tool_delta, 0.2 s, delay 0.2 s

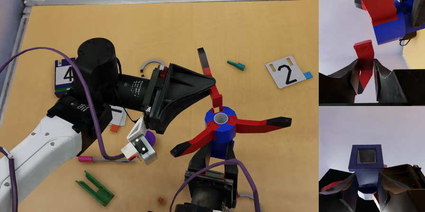R 46 622 224, 28 19 94, -96 11 26, 31. L 23 549 292, 96 4 -27, -3 100 4, 24. Camera 854, -9 90 43, 99 10 0

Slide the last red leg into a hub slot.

R500500500500500500485 L504509502500500499488
